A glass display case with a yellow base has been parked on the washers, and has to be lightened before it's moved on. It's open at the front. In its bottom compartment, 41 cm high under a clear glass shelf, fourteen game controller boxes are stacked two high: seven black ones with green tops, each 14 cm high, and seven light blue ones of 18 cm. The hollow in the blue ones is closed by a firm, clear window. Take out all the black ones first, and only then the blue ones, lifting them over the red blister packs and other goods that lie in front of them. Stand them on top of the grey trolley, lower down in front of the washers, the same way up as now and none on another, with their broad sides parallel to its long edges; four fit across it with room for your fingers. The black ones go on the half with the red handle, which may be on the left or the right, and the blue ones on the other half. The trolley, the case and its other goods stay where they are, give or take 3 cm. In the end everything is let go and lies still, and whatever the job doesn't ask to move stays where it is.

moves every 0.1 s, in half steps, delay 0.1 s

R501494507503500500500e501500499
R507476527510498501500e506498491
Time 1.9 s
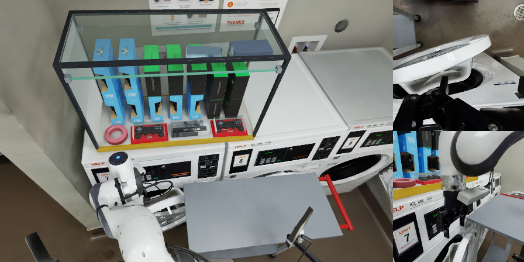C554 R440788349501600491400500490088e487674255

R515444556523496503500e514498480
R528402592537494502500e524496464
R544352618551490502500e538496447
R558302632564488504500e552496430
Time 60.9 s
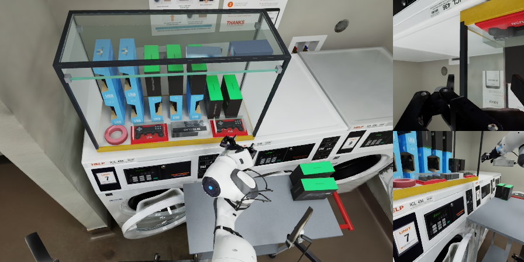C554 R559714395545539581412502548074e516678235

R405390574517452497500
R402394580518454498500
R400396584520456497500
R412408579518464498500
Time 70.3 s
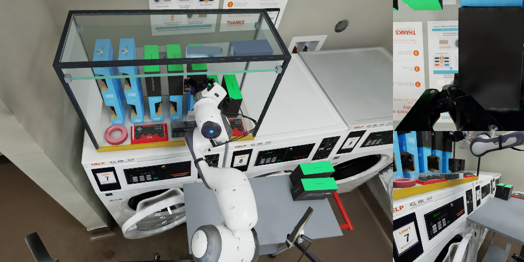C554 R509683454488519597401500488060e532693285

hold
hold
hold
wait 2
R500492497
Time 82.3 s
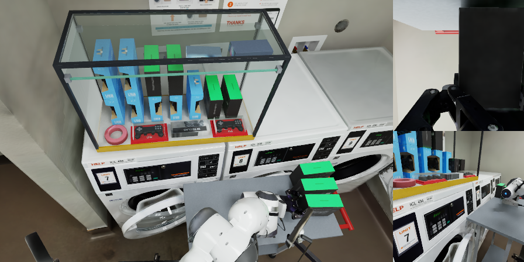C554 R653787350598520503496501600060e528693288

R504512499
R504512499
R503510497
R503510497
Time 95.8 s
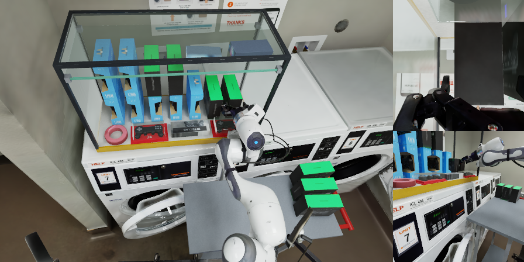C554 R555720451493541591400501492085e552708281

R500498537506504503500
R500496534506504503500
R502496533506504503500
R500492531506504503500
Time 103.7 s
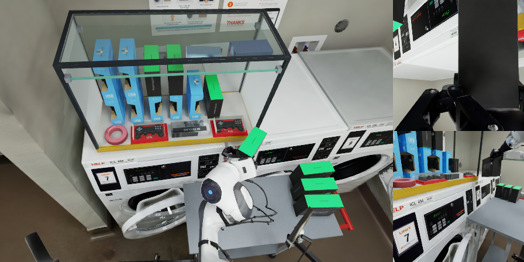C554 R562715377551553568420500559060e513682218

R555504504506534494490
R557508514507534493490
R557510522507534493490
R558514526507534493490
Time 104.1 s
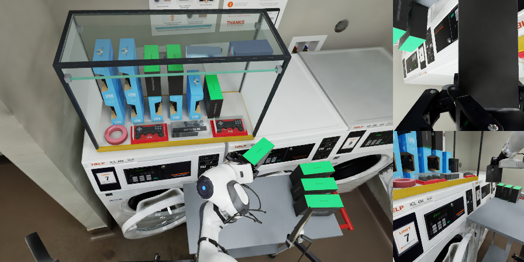C554 R569727374562554557432501574060e508679224

R558514532508532491490
R558510540508532489490
R560506548508532489490
R550484549508524489490
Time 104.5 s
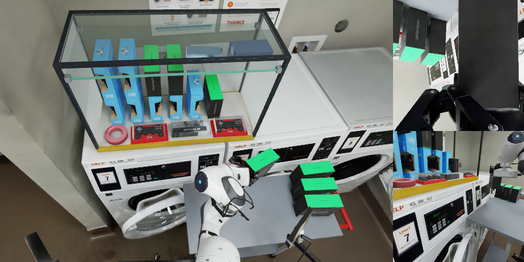C554 R576741374571555544447501585060e506676235

R550484555508522486490
R553486555510522484490
R557496556511524483490
R547484555510518484490
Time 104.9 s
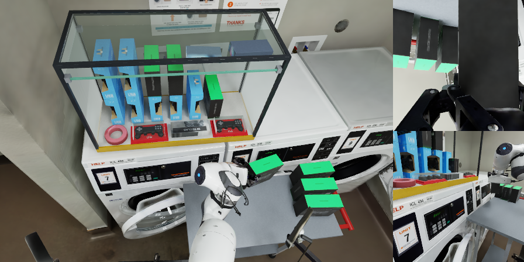C554 R581751376578553533459502591060e505675248

R551488556510518484490
R557490556510520482490
R564496555510522482490
R551478553508514483490
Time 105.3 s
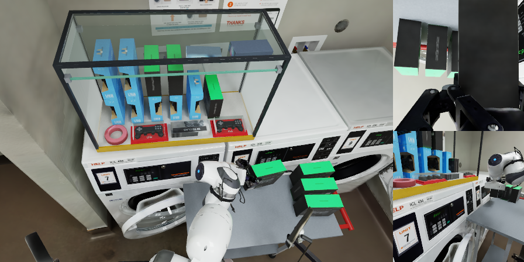C554 R587761377583551524471502596060e503675260

R554482556508514483490
R560484556510514482490
R550470552508510483490
R551470553508508483490
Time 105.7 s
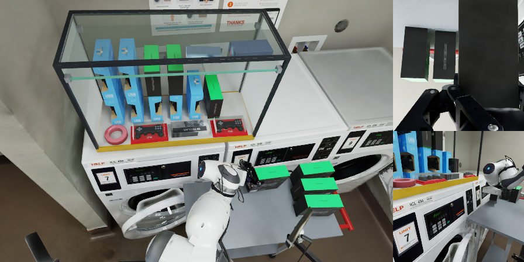C554 R594770377586548515481502598060e503678272

R549468556508508483490
R550466558508506483490
R550466558507504484490
R539456558506500486490
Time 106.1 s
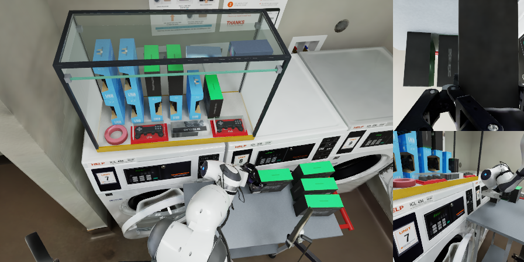C554 R599776378589545510487503599060e502681281

R535452559507498487490
R532452556507498490490
R529454553507498490490
R526454553506496491490
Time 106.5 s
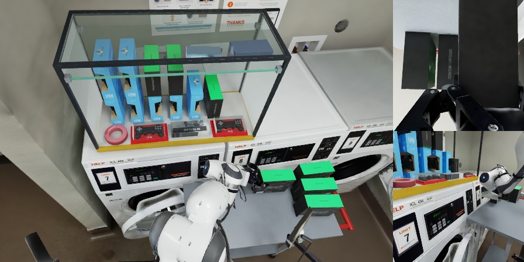C554 R603779379590543508490503599060e503684286

R523456554507496493490
R522456555507496493490
R522458555506494494490
R523460556506494494490
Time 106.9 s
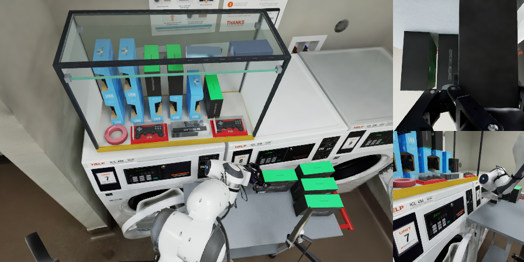C554 R606780380591541507491503600060e503685289

R519458555507494496490
R516456552507494496490
R509452551507494496490
R508450549506494494490
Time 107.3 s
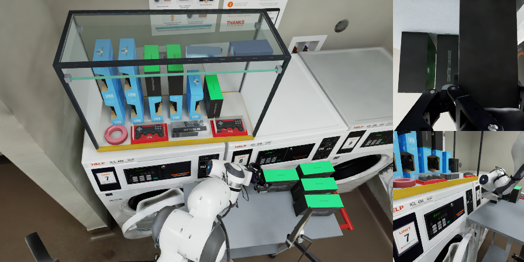C554 R607781381591541507491503600060e503686291

R506450548506494494490
R506450548506494494490
R506450545506494494490
R503456534504496496490
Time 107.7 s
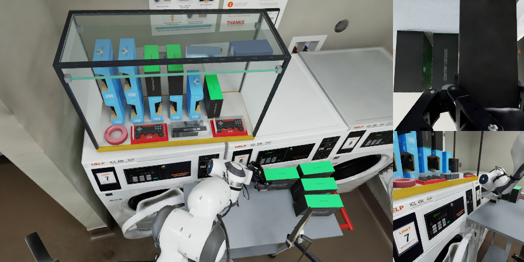C554 R608779383591541509490501599060e503687291

R499470521
R497486509
hold
R499504493
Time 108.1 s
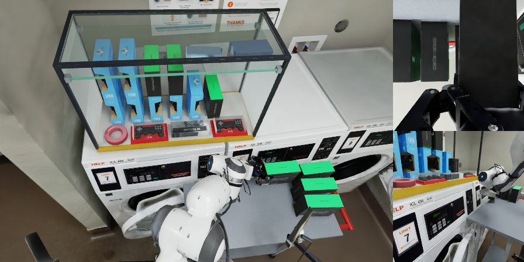C554 R608774388592539511488499599060e503687292

R500504492
R500504492
R499504493
R497504494
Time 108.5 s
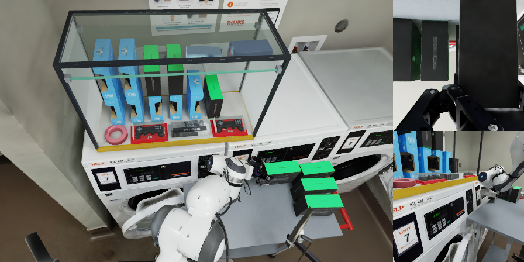C554 R609774387592538511488500599060e503687292

R497504494
R497502494
R497502497
hold
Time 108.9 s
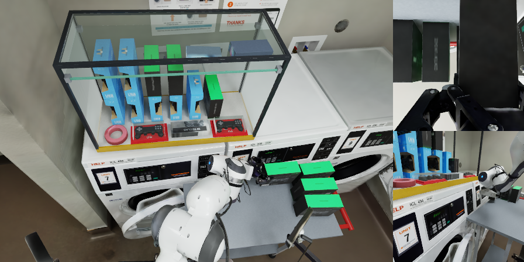C554 R608775387591539511488500599060e503687292

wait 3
R499508499
R499516499
R497516500
R499518501
R499520504
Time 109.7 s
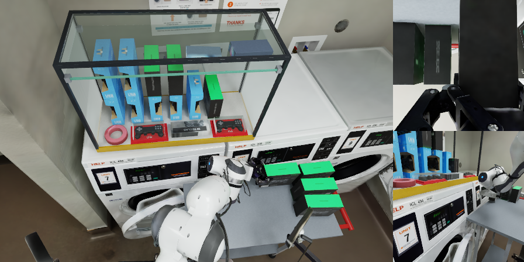C554 R608776386591540510489501599060e503687292

R500522506
R500520506
R501520507
R501522507
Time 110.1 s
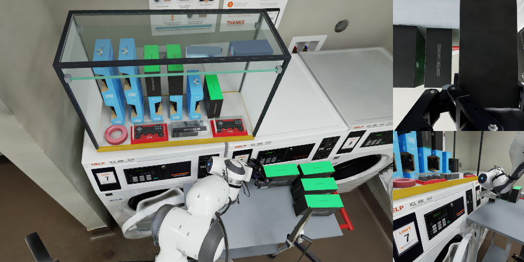C554 R608778386591540509489503599060e502688293

R501518507
R501512507
R503508508
R503504508
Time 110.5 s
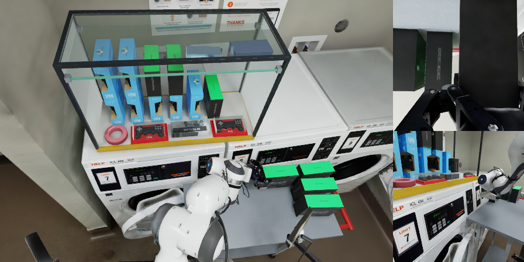C554 R608780386591540509489503599060e502688294

R503504508506500497490
R503504508506500497490
R503504508
R503502508
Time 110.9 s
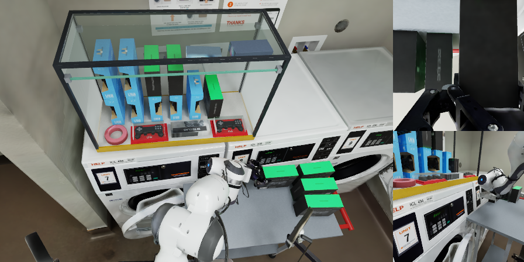C554 R608781386591540509489501599060e502689294

R504498507
R504498507
R503498506
R503498506
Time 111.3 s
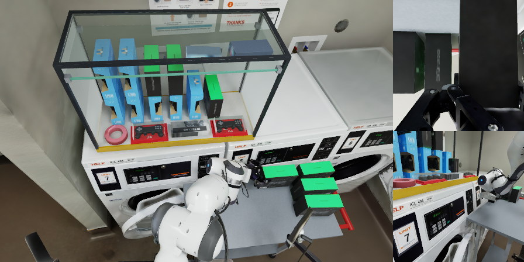C554 R608781386592539510489500599060e502689295

hold
hold
hold
hold
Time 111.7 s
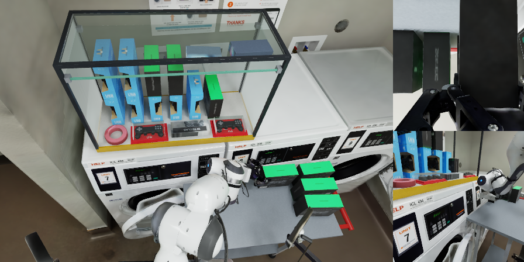C554 R608781387592539510489501599060e502689295

hold
R500500497499500501515
R500500497499500501515
R499500499499500501515
R499500499499500501511
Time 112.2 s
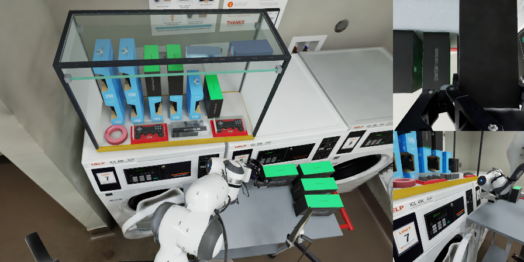C554 R608781387592538510489500599069e502689295

R497502497
R497504494
R497506494
R497506494
R497506494
R497506494
R497504494
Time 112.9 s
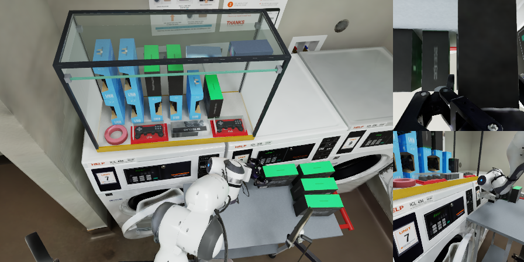C554 R608780387592538510489500599074e502689295

R493502493
R490498490
R484494487
R481490485
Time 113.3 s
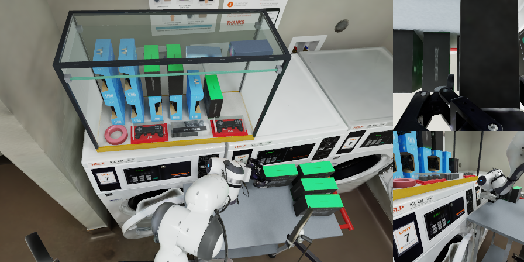C554 R608781387592539510488501599074e502689295

R479486485
R474480483
R472476483
R470476482
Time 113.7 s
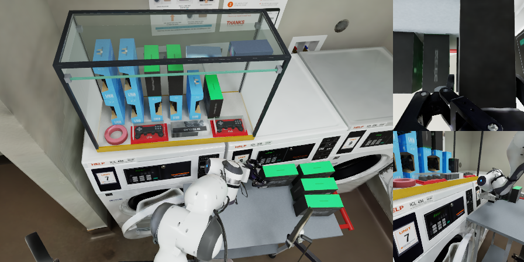C554 R606781387591539511488502599074e501689294

R470476482
R470476482
R467474482
R463474481
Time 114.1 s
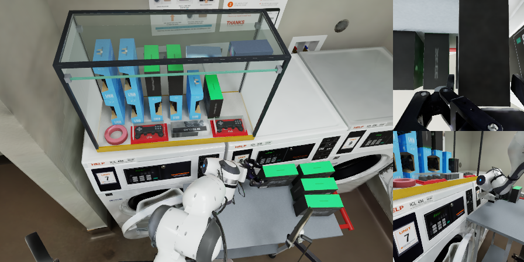C554 R602780387591539511487501599074e500687292

R455468481
R445464479501502501500
R429444478501498501500
R418428475501494504500
